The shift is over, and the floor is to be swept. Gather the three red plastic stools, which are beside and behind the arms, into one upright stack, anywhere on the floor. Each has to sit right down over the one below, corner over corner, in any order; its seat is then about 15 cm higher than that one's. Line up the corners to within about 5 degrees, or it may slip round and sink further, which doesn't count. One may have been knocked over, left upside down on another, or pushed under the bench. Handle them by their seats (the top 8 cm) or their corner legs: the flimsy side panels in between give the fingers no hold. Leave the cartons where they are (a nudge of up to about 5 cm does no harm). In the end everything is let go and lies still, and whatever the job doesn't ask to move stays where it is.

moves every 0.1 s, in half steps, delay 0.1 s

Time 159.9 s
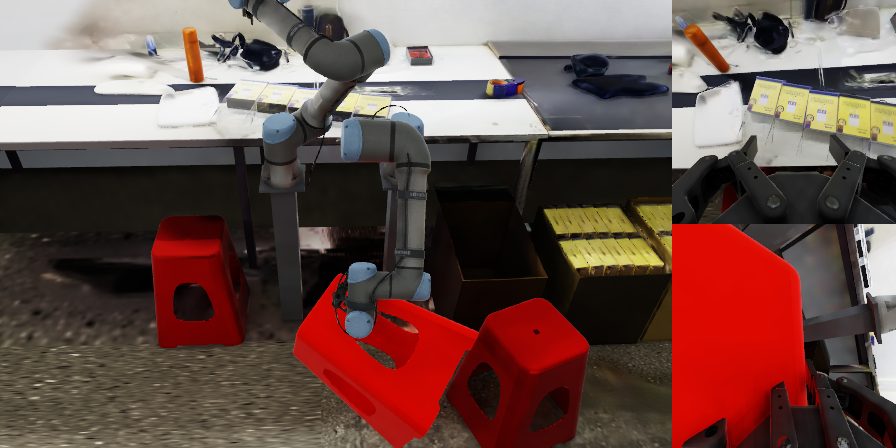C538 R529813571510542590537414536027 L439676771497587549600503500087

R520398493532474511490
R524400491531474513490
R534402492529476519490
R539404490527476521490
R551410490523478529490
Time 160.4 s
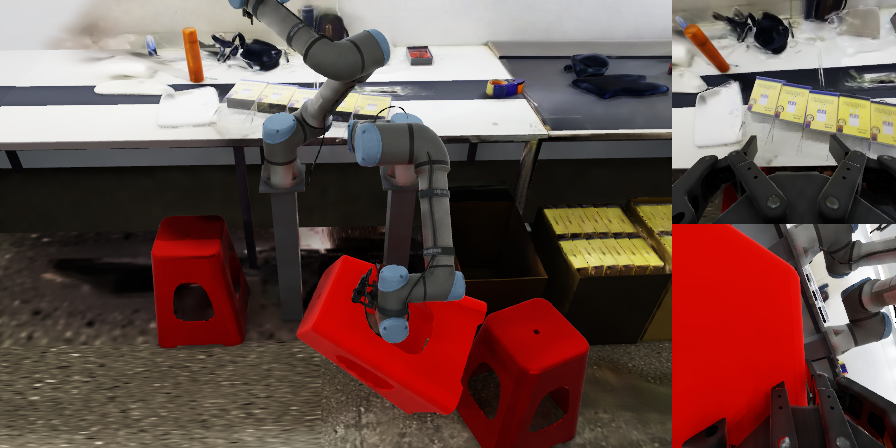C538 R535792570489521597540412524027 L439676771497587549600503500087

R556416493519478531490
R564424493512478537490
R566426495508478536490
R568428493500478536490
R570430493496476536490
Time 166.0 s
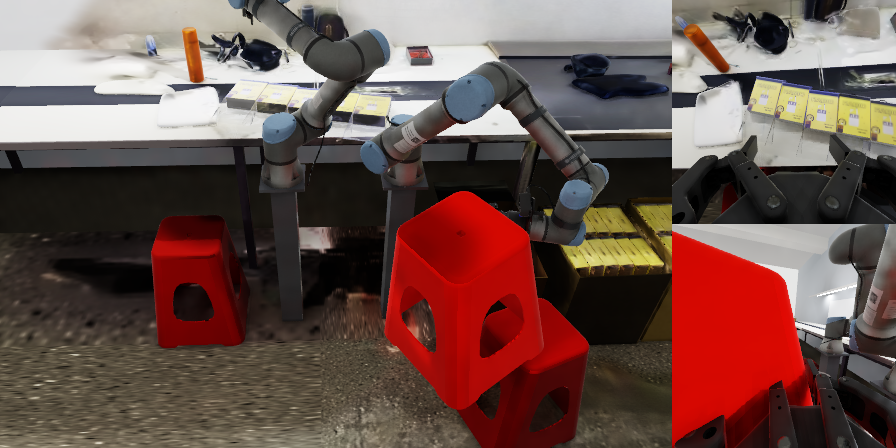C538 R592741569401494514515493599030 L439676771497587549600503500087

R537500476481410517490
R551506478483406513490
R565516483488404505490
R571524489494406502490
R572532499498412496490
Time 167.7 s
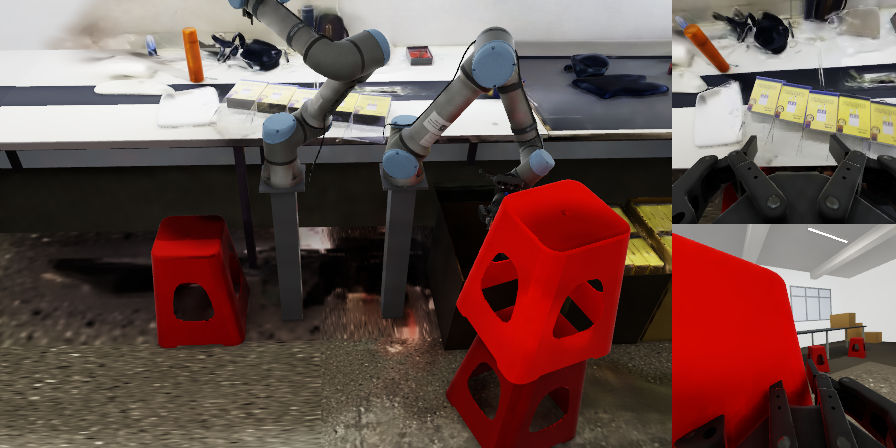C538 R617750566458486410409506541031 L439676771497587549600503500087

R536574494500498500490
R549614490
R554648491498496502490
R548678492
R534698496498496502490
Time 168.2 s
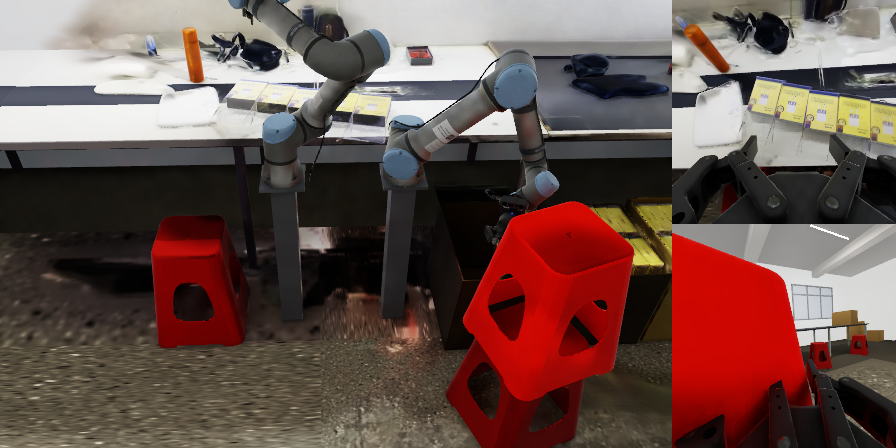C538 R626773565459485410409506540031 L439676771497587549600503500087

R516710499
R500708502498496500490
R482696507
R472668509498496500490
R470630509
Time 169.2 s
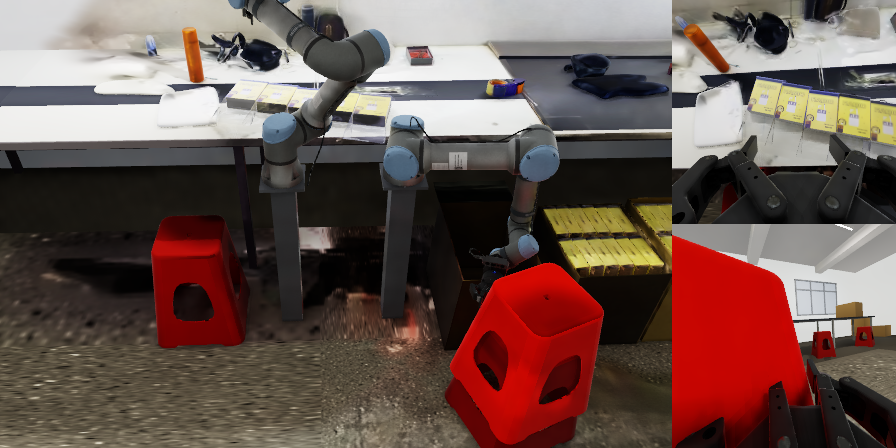C538 R624833566462484409408507537031 L439676771497587549600503500087

hold
R500504500
R500506500
R500508500
R500506500
R500508500
R500506500500498500490
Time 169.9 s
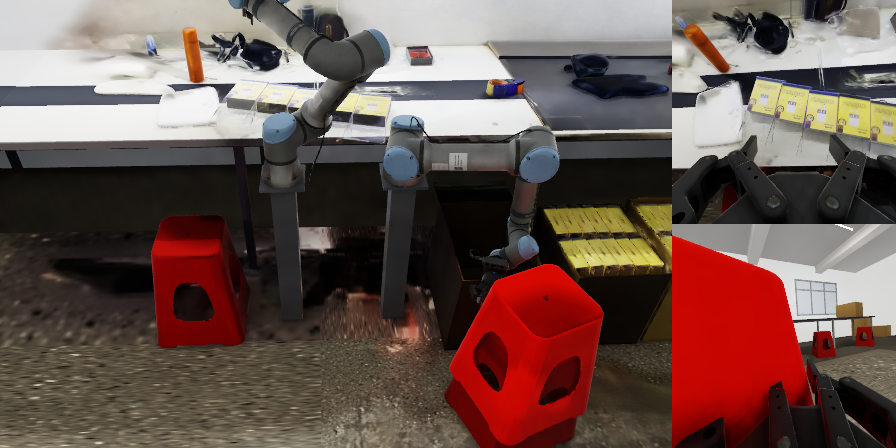C538 R624834566462484409408507537031 L439676771497587549600503500087

R500506500
R500504500506498506517
R500506498510500510517
R500502498508502510517
R502502498508502508523
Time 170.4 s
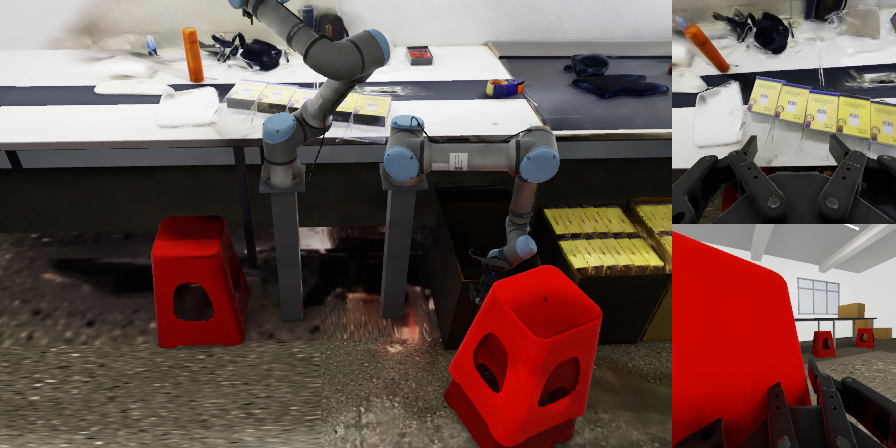C538 R624835566463485408407502537041 L439676771497587549600503500087

R502504498510502510511
R500506498511500513509
R502504498508500510500
R502502498508500508509
R502504498510502510509
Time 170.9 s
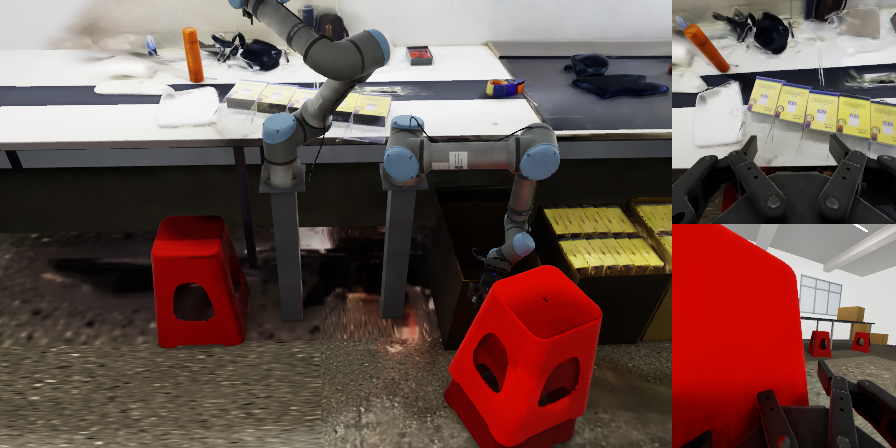C538 R624837565463488408408492538058 L439676771497587549600503500087

R502504498513502513508
R502504498510500510500
R502500498506500504500
hold
hold
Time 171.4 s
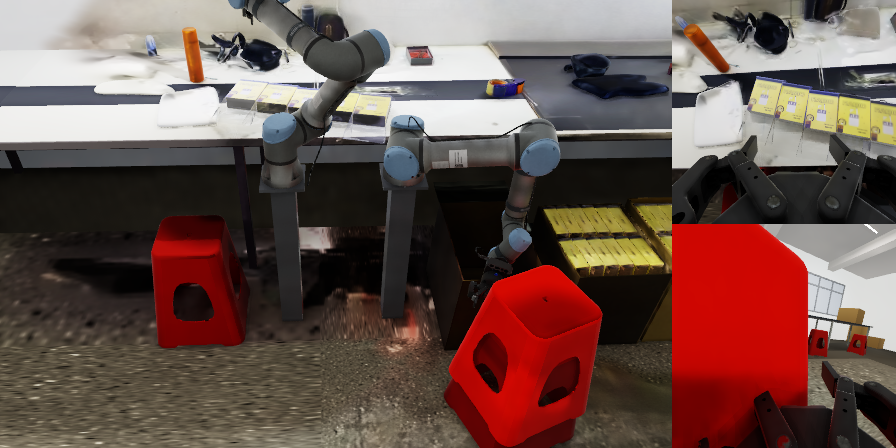C538 R624837565463492408409484538067 L439676771497587549600503500087

hold
hold
hold
hold
R504500504
R509500514498496498500
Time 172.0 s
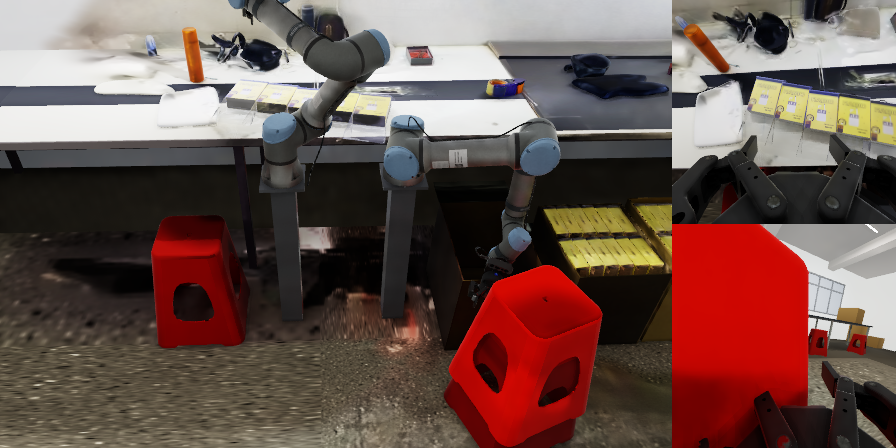C538 R624837565463492408409484538067 L439676771497587549600503500087

R519498531496494494500
R528496547496490490500
R533496562497490488500
R541496574497488484500
R544496584499486482500
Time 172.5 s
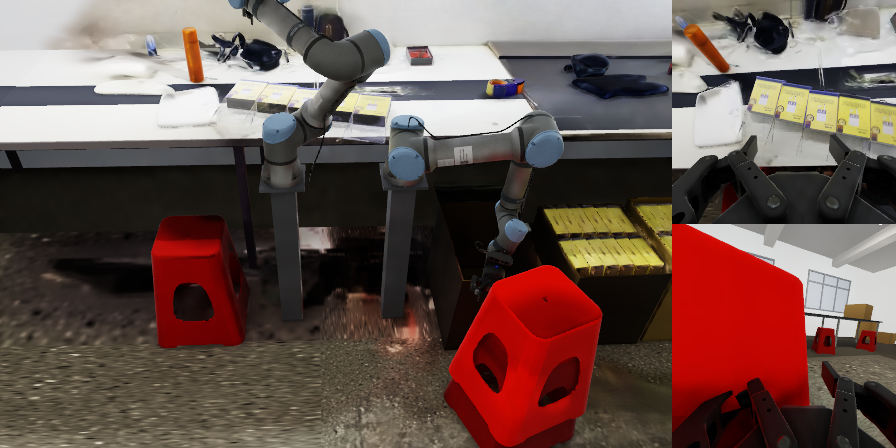C538 R631837576469492405406493532067 L439676771497587549600503500087

R544498592501484480500
R541498598503482478500
R537502602507482476500
R535502604509480478500
R531504604513480479500
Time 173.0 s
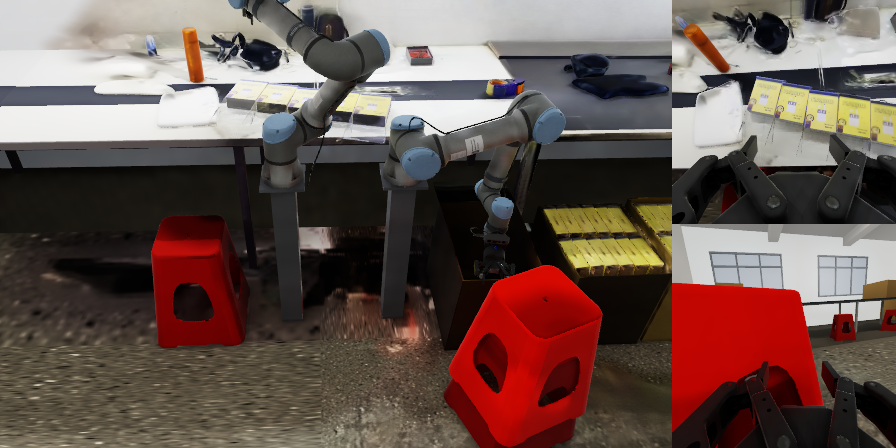C538 R639836596480499402402507520067 L439676771497587549600503500087

R529504603515480479500
R523504599519482481500
R522506595519482485500
R518506587521482487500
R514506579519482489500
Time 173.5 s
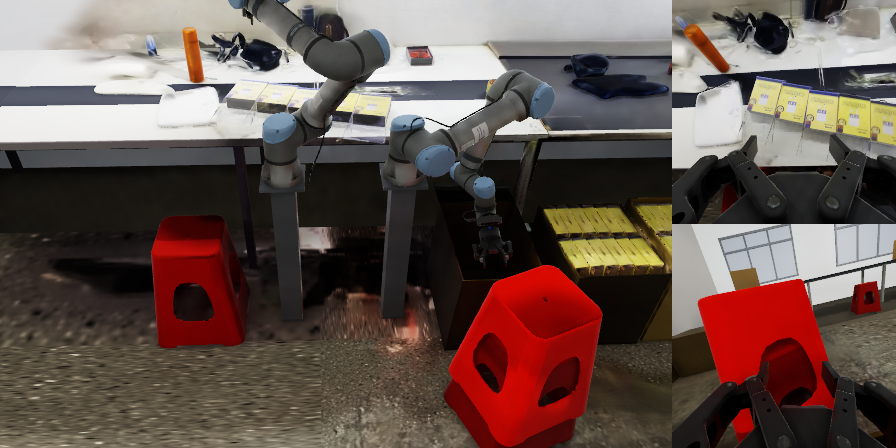C538 R646838621498516401403522506067 L439676771497587549600503500087

R511504569518484491500
R507504558514486495500
R506502542512490497500
R503500526506494498500
R502500510
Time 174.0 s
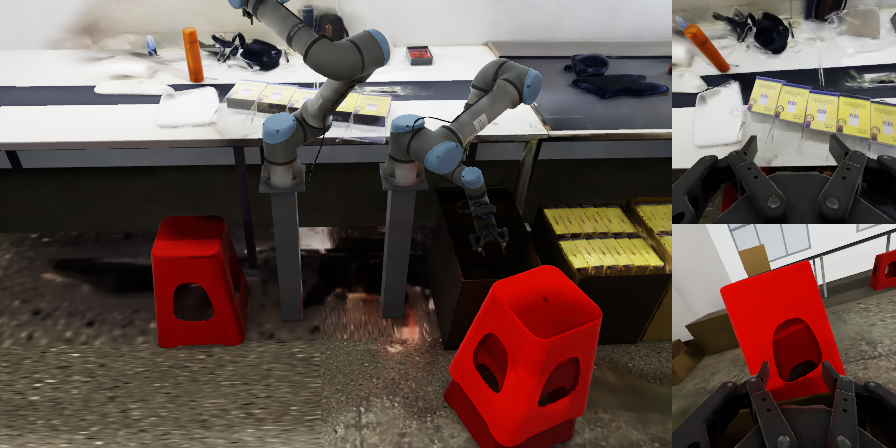C538 R648838632508526404403526499067 L439676771497587549600503500087

hold
hold
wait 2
L486504499496498500500
L444518495488494499500
L383536485474490497500
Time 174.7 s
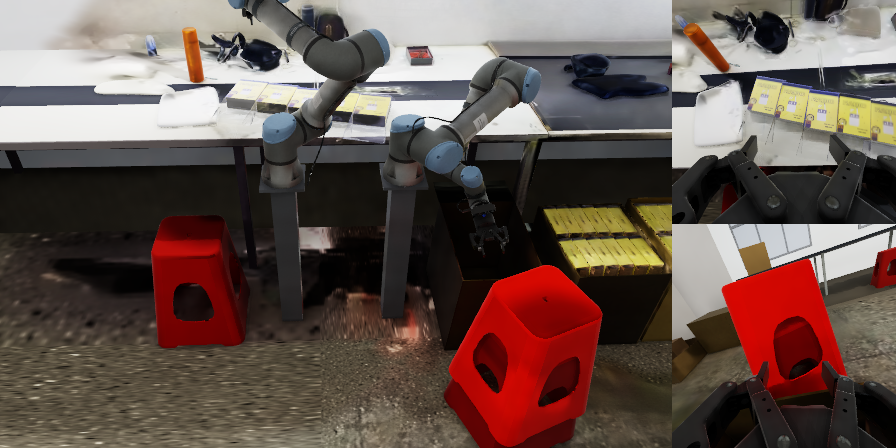C538 R648838633509527404404526499067 L436677771496588547600503502087

L325556464462486492500
L283572432453486486500
L259588391447486478500
L251598344446488465500
L343564387465492474500
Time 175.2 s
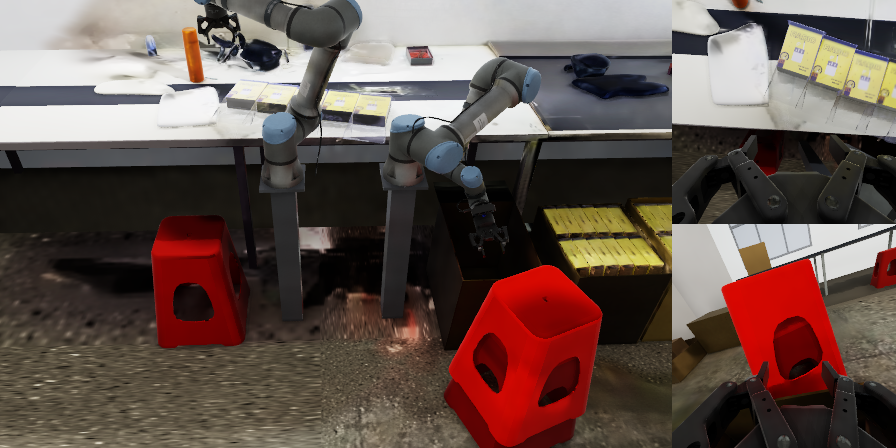C538 R648838633509527404404526499067 L387694752507599511599492513087

L356566361471496469500
L354578317472498457500
L371570336476496461500
L402566327484498457500
L415572298490498451500
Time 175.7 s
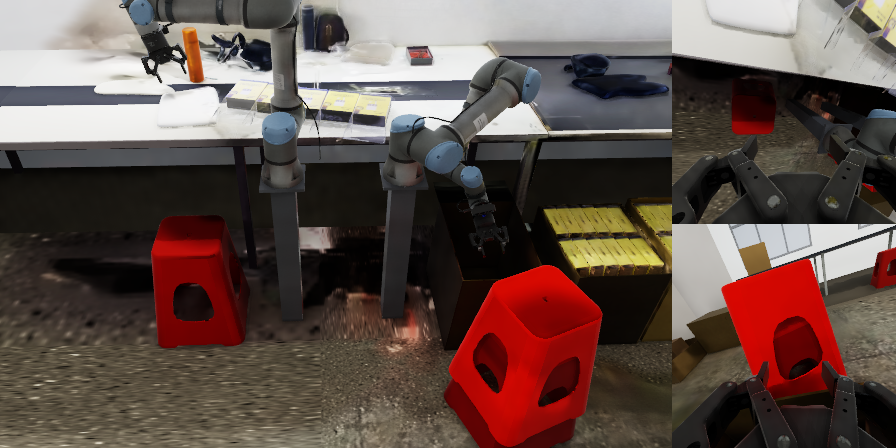C538 R648838633509527404404526499067 L360708720532594493593470519087

L426564320494500458500
L454558334500500460500
L468556326506500458500
L470572284510498448500
L492554337512498463500
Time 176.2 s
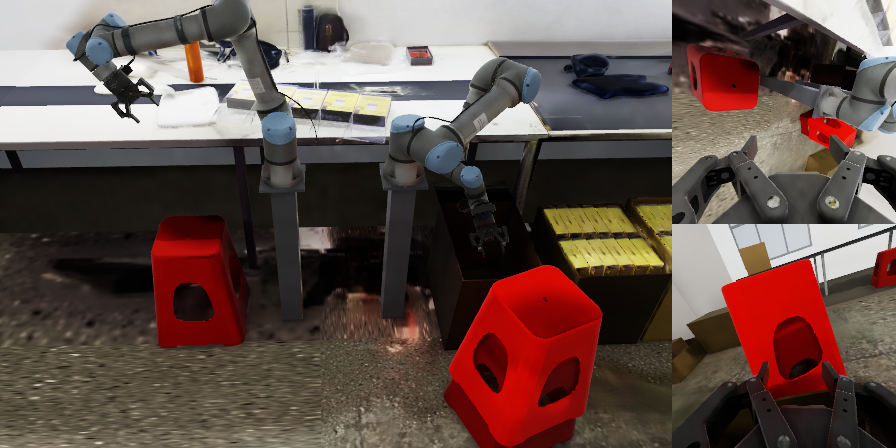C538 R648838633509527404404526499067 L346725672567574493574435519087

L499534400509500476500
L500516456504500490500
L500504490
hold
hold
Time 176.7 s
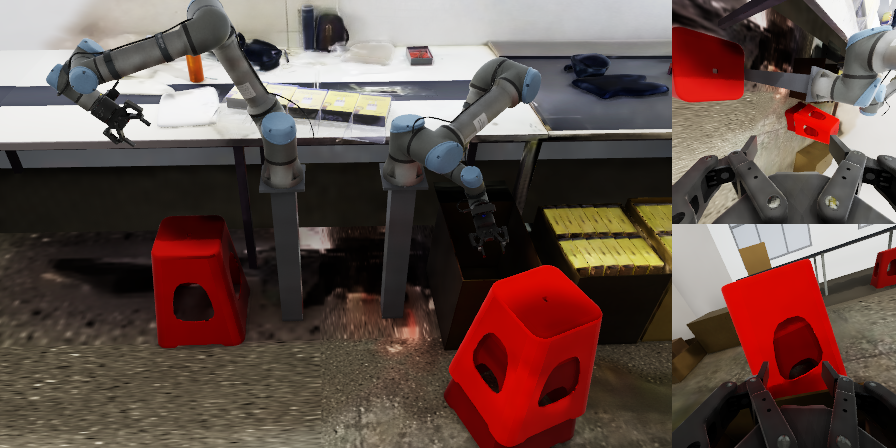C538 R648838633509527404404526499067 L346729660574567496567428516087

hold
L496506496
L489524485508502496500
L477554469516502493500
L466586452527504489500
L461614438535502490500
L461640426543504488500
L468668416551502488500
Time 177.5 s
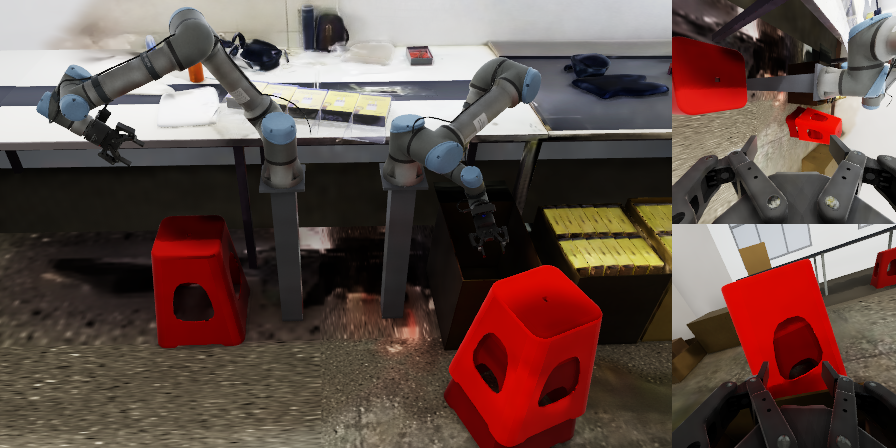C538 R648838633509527404404526499067 L340746650578562507562422501087

L480692411555502489500
L496712410560500491500
L514726413564498495500
L532736421566496499500
L551744434568494503500
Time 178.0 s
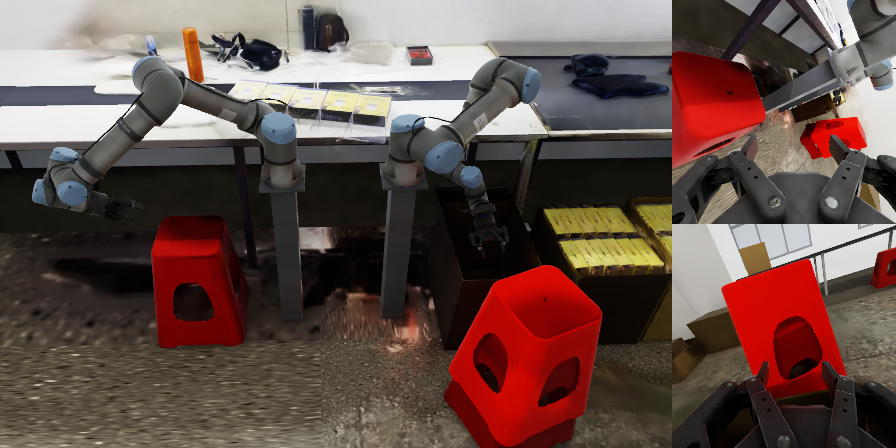C538 R648838633509527404404526499067 L339798628582546535557428461087

L568744449568492507500
L584734468566490509500
L591720484559488513500
L594702502555486515500
L591680514549486514500
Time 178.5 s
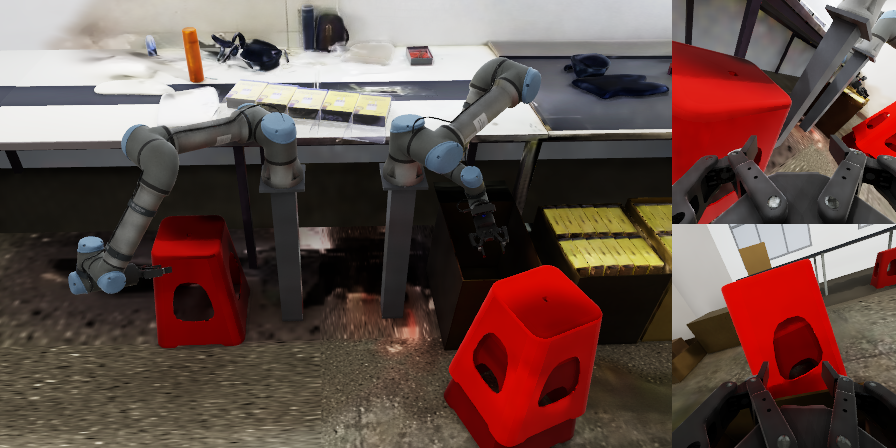C538 R648838633509527404404526499067 L355845621576529558565456438087

L583652524543486514500
L571622527533488512500
L553588524526490511500
L533554516514496507500
L514524507506498504500
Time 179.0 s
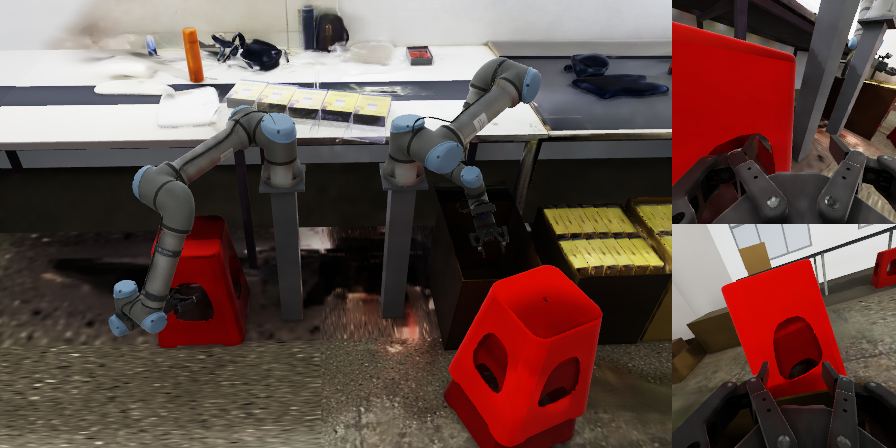C538 R648838633509527404404526499067 L372876626567517572574483435087

L504508502
hold
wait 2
L525504529506500494500
L578508594517502487500
L625506652525502479500
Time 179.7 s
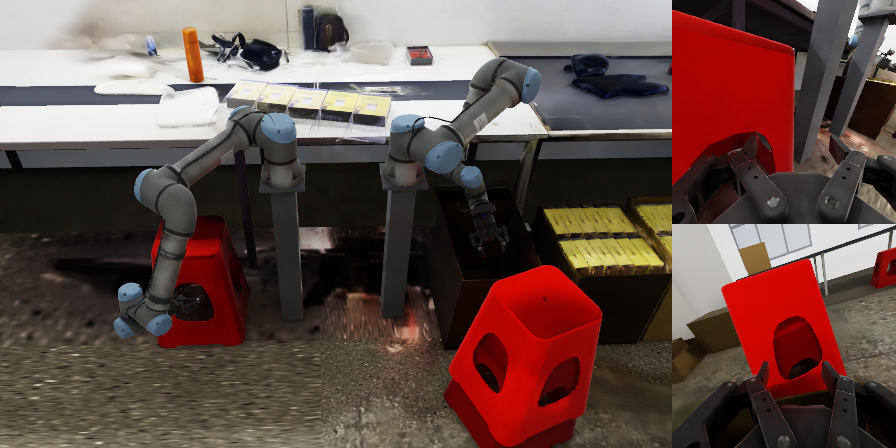C538 R648838633509527404404526499067 L375877630567515573574483435087

L616496642523504481500
L561494573510502490500
L515498519
hold
hold
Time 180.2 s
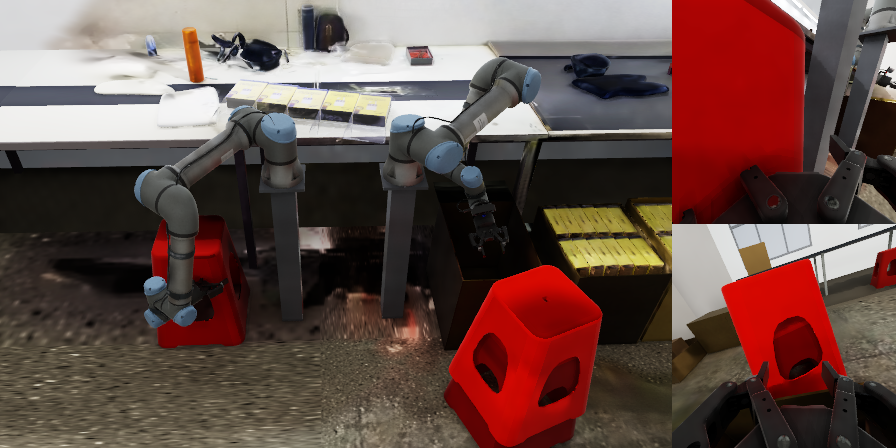C538 R648838633509527404404526499067 L392877650569500573572484432087

hold
hold
L498494500500500500466
L498490500500500500466
L498486502500500498460
L498486502500500498471
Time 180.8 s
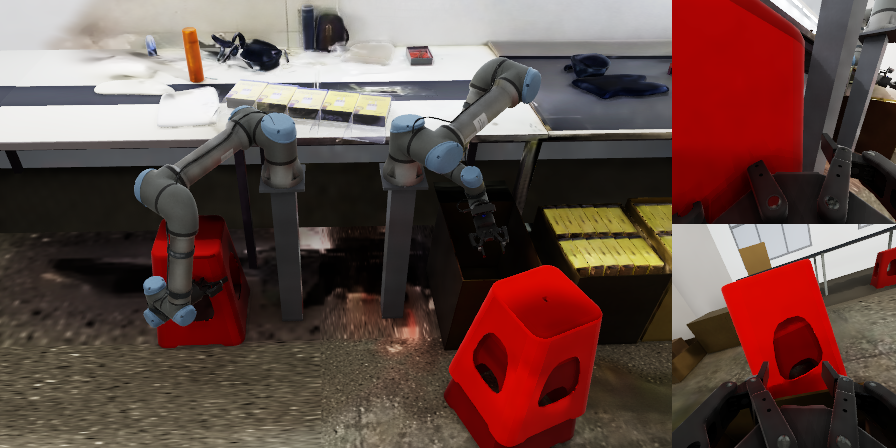C538 R648838633509527404404526499067 L392876650569500573572484432063

L498490502500500500460
L498496500500500500460
L500500500500500500460
L500500500500500500473
L502500504500500500473
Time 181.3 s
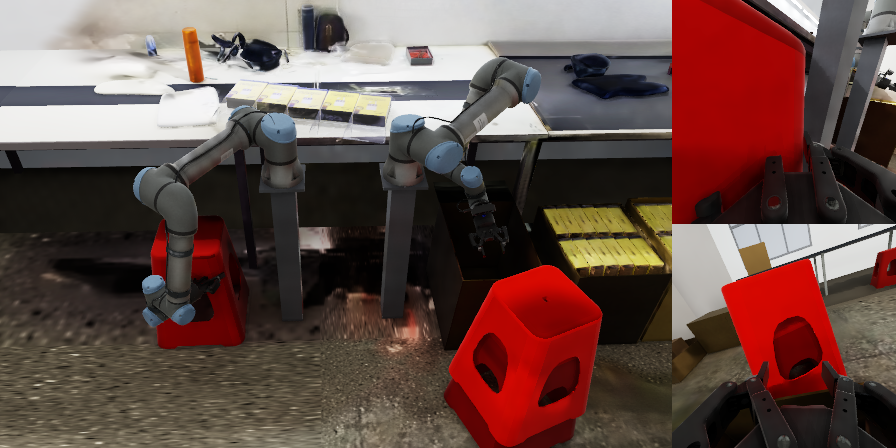C538 R648838633509527404404526499067 L391875650568500573572483432026

L502500502500500500473
hold
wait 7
L500486500510500508490
L498472500517500519490
L498458500523500525490
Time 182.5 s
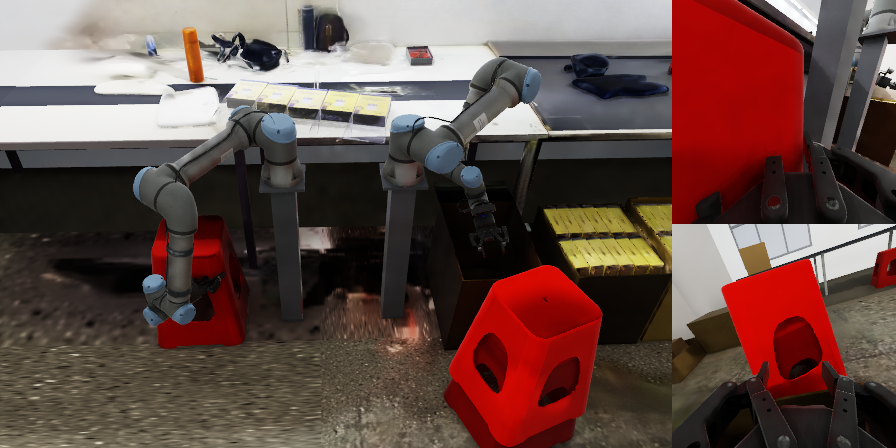C538 R648838633509527404404526499067 L391874650568500573572487432027

L498454500521500523490
L511448480513490515471
L522440461508478506470
L533428437502466500470
L537416430502460500470
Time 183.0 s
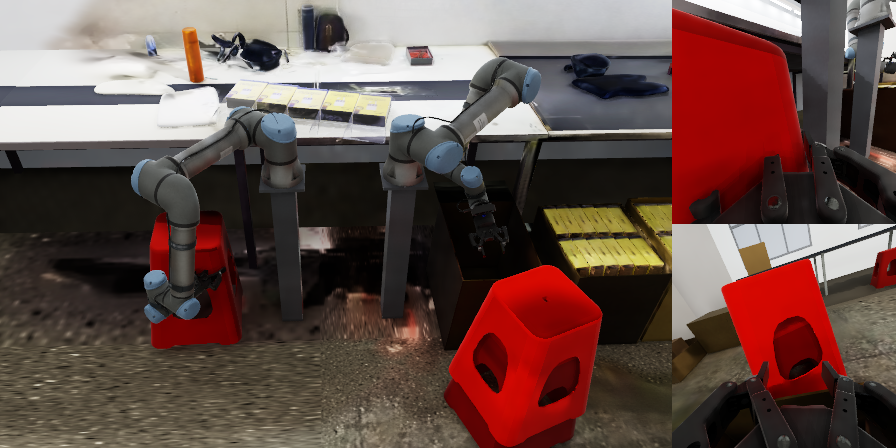C538 R648838633509527404404526499067 L394862646562500578578504438030

L541410426500458500490
L541408428500456500490
L541410434502456500490
L541408434502456500490
L543410438502456500490
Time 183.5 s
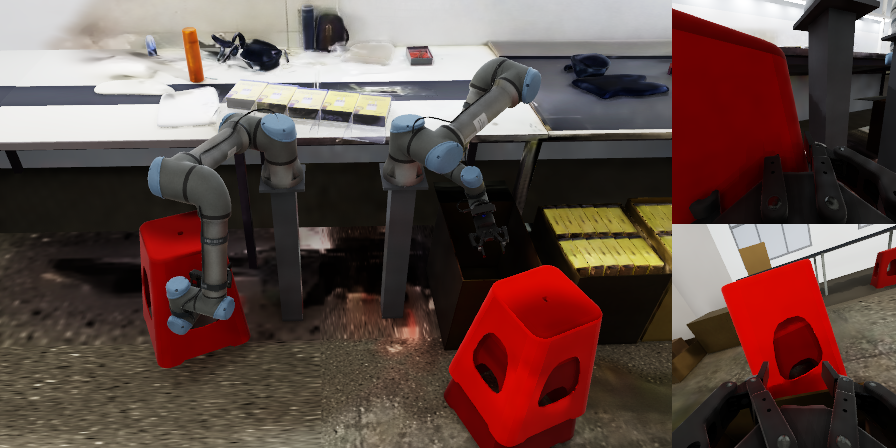C538 R648838633509527404404526499067 L403842629532500595595504468030

L541408438500458500490
L541410440500456500490
L541408440500456500490
L541410442502456500490
L541410444502458500490
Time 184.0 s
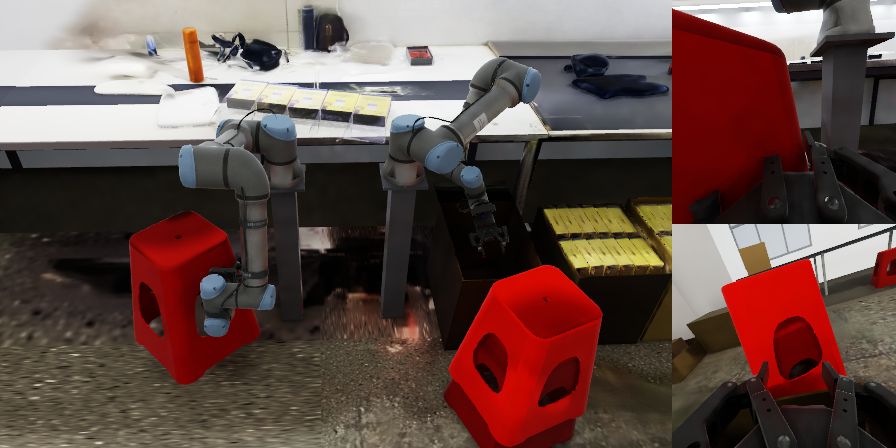C538 R648838633509527404404526499067 L414820614495500600600503505030

L539410446502458500490
L541410446500456500490
L539410446500456500490
L539410446500456500490
L536410448500456502490
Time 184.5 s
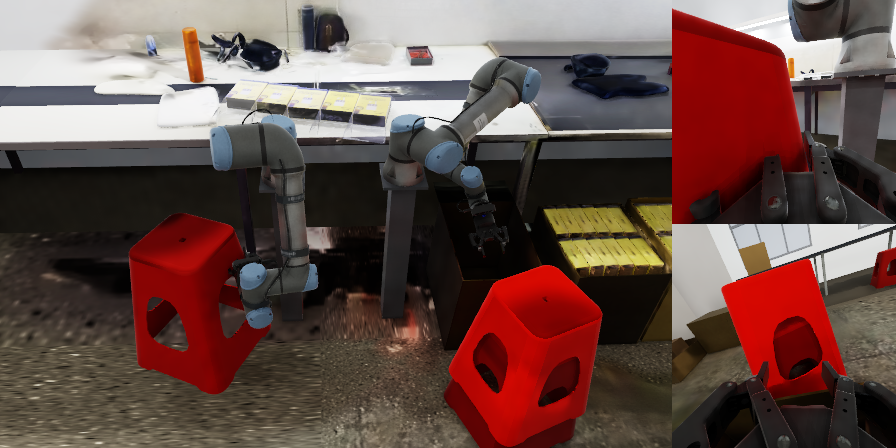C538 R648838633509527404404526499067 L422802603464500593593503536030

L536410448500456502490
L537410446500456502490
L537412446500458500490
L537412446500458500490
L535412446500456500490
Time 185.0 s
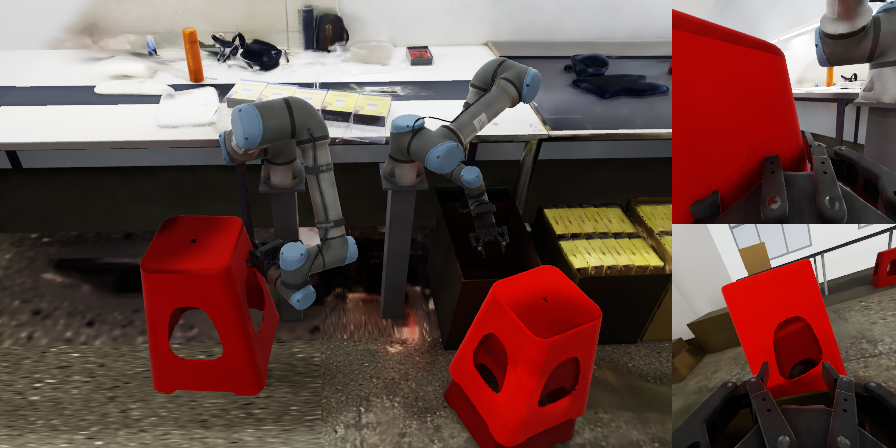C538 R648838633509527404404526499067 L431782590435500576576503565030

L535410446500456500490
L535412446500456500490
L537412444500458500490
L537412442500456502490
L537410442500456502490
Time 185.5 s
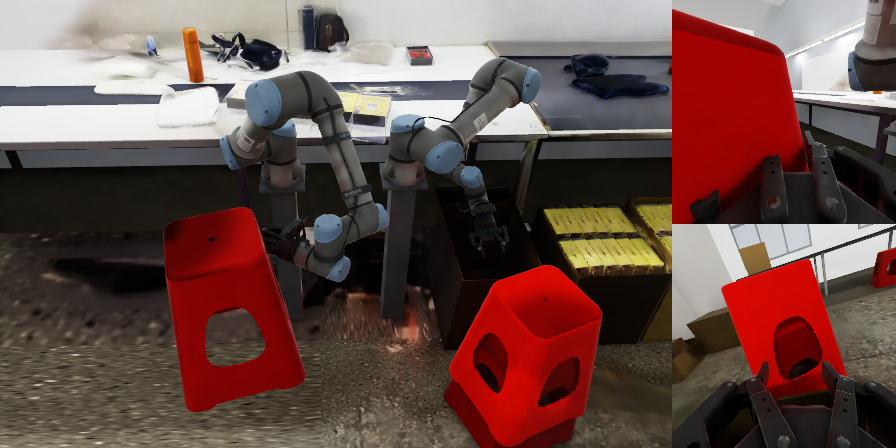C538 R648838633509527404404526499067 L439762578413500549549503587030

L537412440500456500490
L535412442500458500490
L537412440500456500490
L537412440498456500490
L539414438500456500490
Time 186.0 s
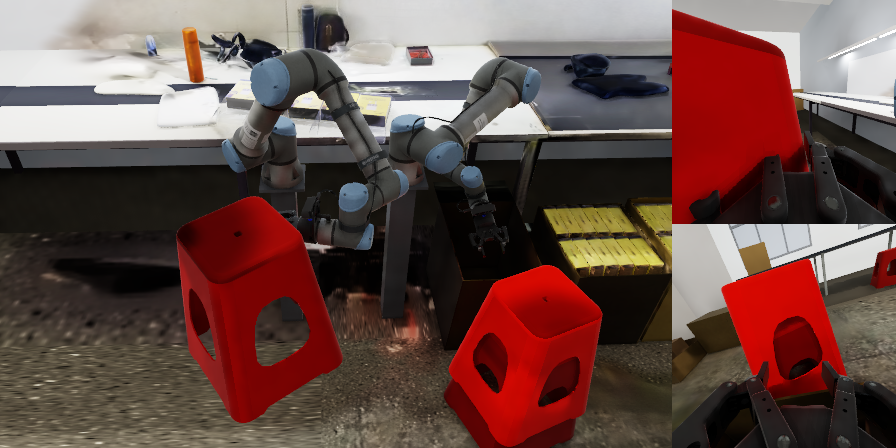C538 R648838633509527404404526499067 L447742564401500516516503599030

L539414438500458500490
L541414438500456500490
L541412436498456498490
L543412436498456500490
L541418440500460500490
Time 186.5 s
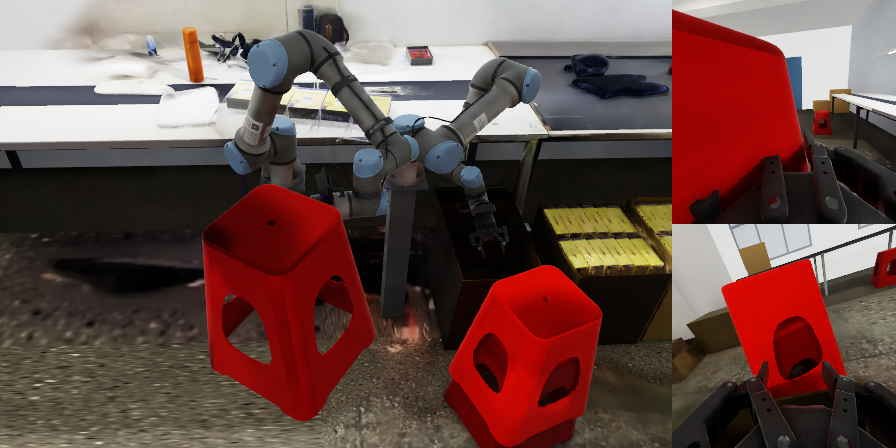C538 R648838633509527404404526499067 L456723550402500481481503598030

L541424442498462500490
L530440455500470498490
L526452463498476498490
L515474483500488500490
L508488492
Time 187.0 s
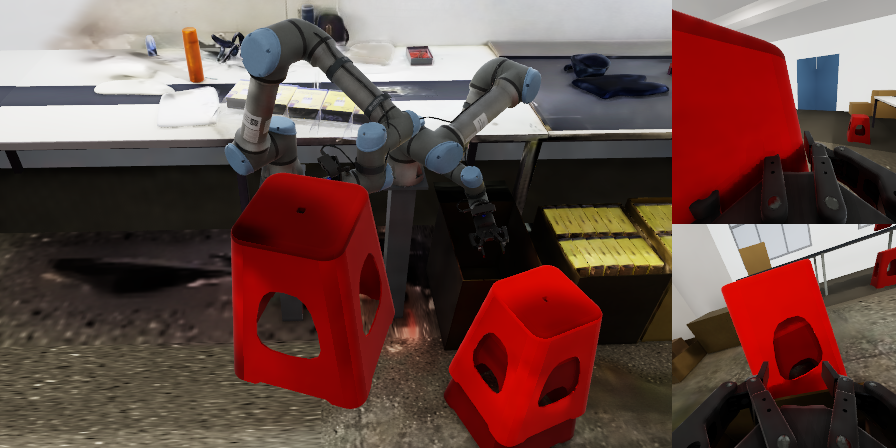C538 R648838633509527404404526499067 L463709539409500458458502591030

hold
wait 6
L502500496500498500490
L511500484500494498490
L526498467500488498490
L540498448498480498490
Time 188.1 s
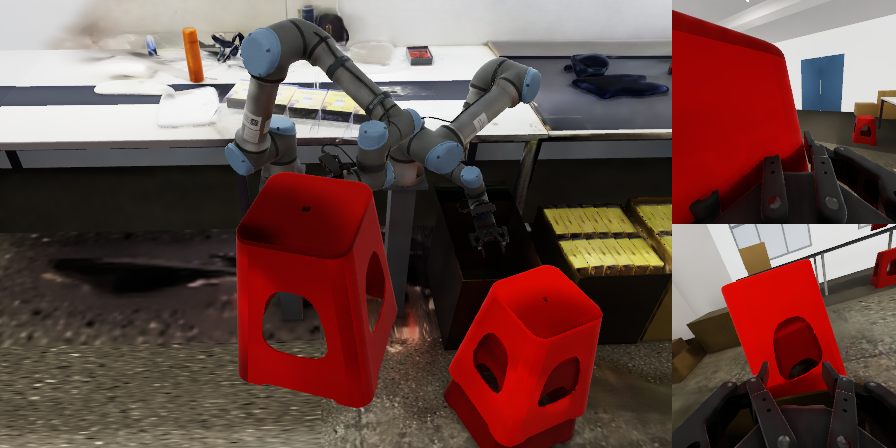C538 R648838633509527404404526499067 L465708537411500455455503589030

L557498433498474500490
L572498419498468500490
L588498408498464500490
L603498401498460500490
L621498396498454498490
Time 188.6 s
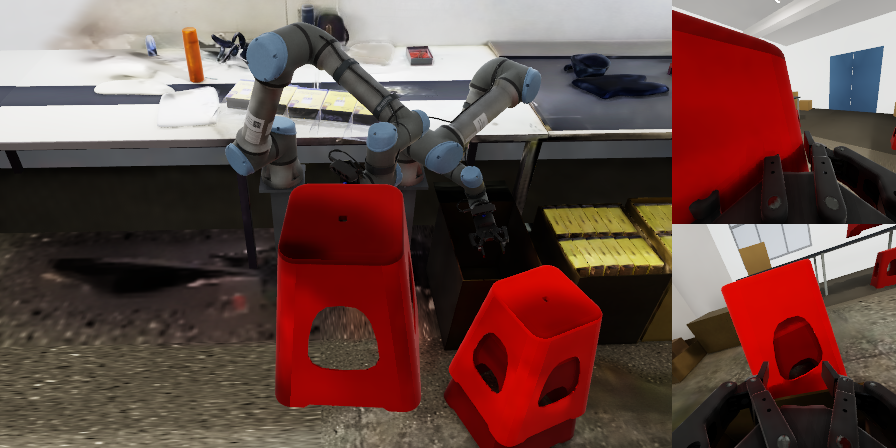C538 R648838633509527404404526499067 L480707520424500435435504576030

L639496394498450498490
L655496395498448498490
L669496400498446500490
L683498406498442500490
L694498419498438498490
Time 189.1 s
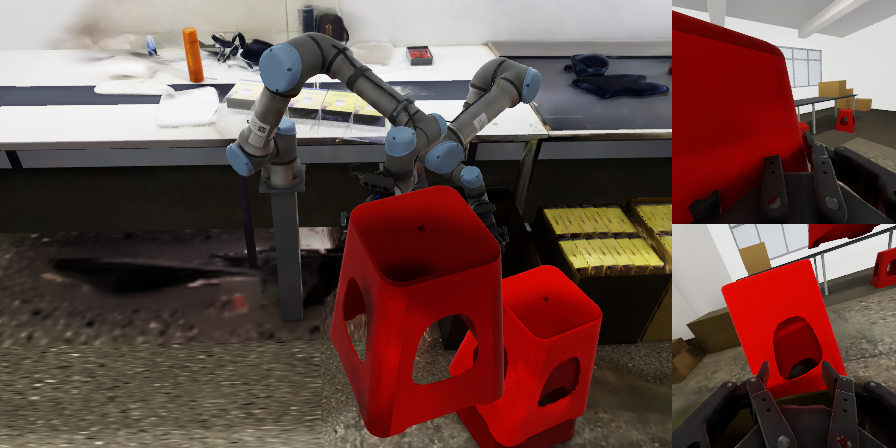C538 R648838633509527404404526499067 L514707496456500410410506544030

L703498431498438498490
L709498448498438498490
L712500464496436500490
L711500480496436498490
L710500496496436498490
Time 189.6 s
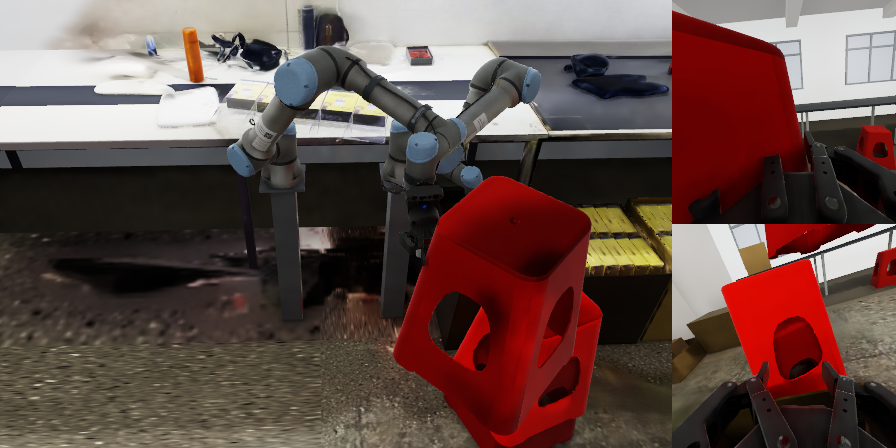C538 R648838633509527404404526499067 L561707483505498400400507495030

L704500513498438498490
L695502529498438500490
L682502543498440500490
L668502552496442498490
L653504561496446498490
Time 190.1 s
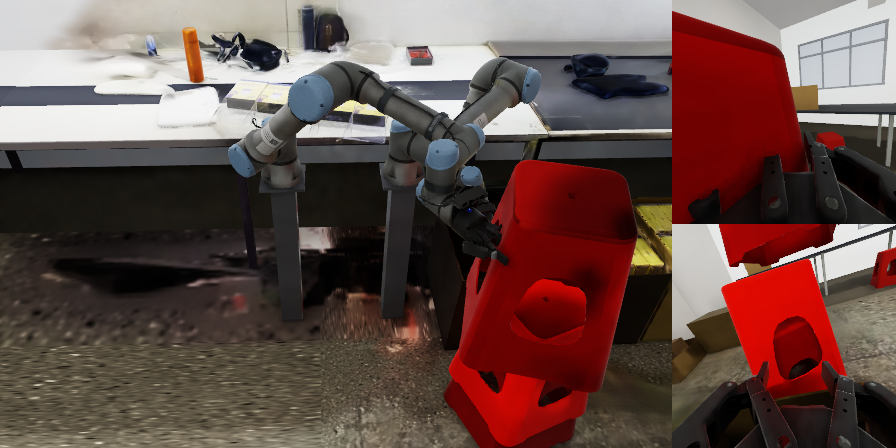C538 R648838633509527404404526499067 L607708488552497415415507448030

L639504569496448498490
L623504572498452500490
L607506571498456500490
L589506568498460500490
L573506563498466500490
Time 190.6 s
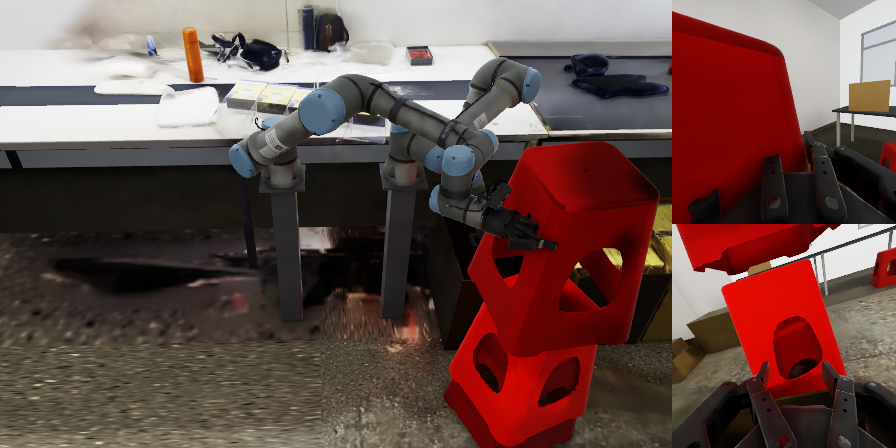C538 R648838633509527404404526499067 L636709504581495441441506419030

L557504557498470500490
L546502546498476500490
L530502533498482500490
L519500519500490500490
L508500508
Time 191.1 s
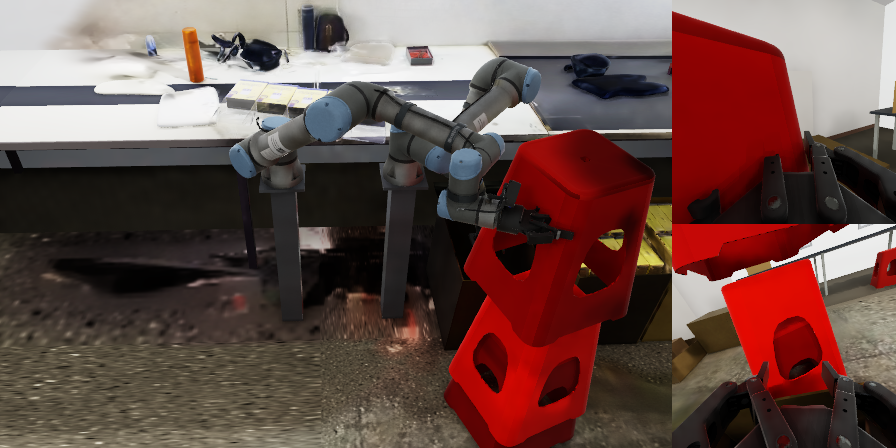C538 R648838633509527404404526499067 L648711515591495459459505409030

L502498502
hold
hold
L500496500
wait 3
L508532494
L525624481
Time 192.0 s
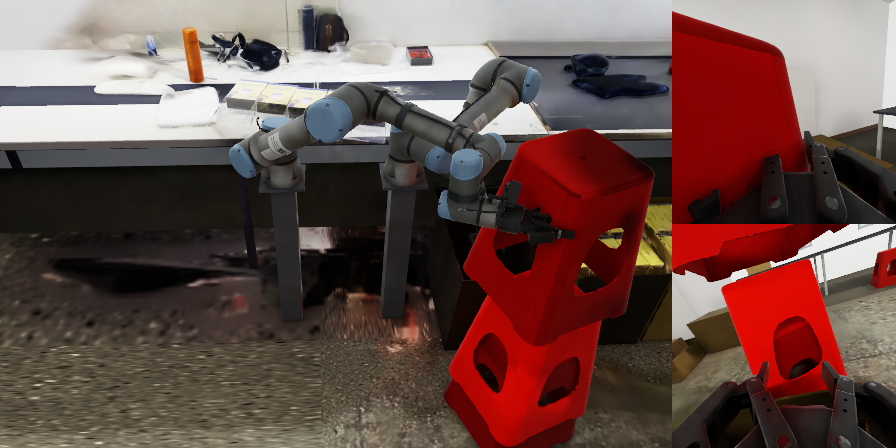C538 R648838633509527404404526499067 L648711515591494460460506409030

L539748472
L529702479
L519736487498500500490
L506764494
L500736498498498500466
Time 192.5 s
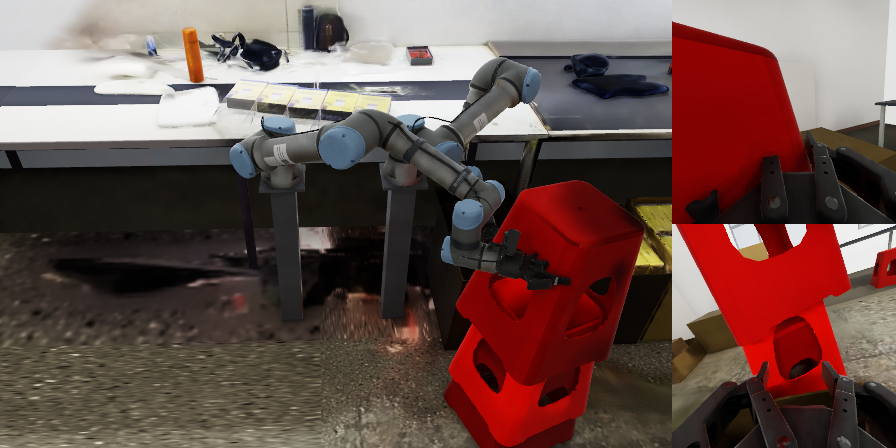C538 R648838633509527404404526499067 L654755511591493460460505408033

L488692507500498500468
L488624505498500498468
L488610505500500500468
L496530500
hold
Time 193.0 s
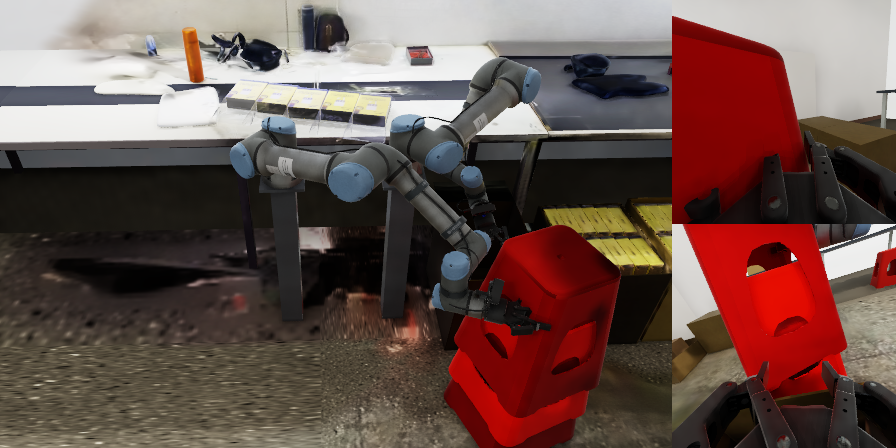C538 R648838633509527404404526499067 L653791512592492461461505408031

L498504498
L498504498
L498504498
L498504498
L498504498
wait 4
L500504502
L500508502500502502490
L500512502
